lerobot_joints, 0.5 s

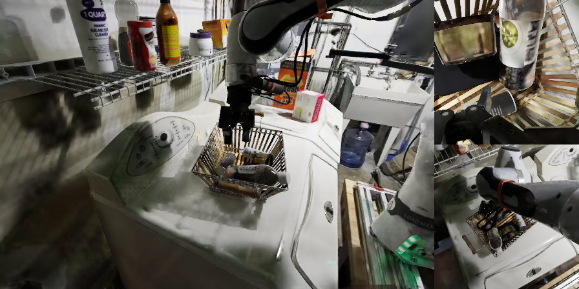R joints 6 3 -4 -120 22 112 6, 505 107 144, -17 36 -92, 26 91 31, 85. Camera 351 608 456, 34 -78 -52, -90 -42 5
{"j1.pos": 6.4, "j2.pos": 2.9, "j3.pos": -3.6, "j4.pos": -120.0, "j5.pos": 22.2, "j6.pos": 112.2, "j7.pos": 6.4, "grip.pos": 100}

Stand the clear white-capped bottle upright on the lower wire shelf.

{"j1.pos": 5.6, "j2.pos": 5.3, "j3.pos": -4.1, "j4.pos": -119.1, "j5.pos": 23.3, "j6.pos": 110.3, "j7.pos": 5.5, "grip.pos": 100}
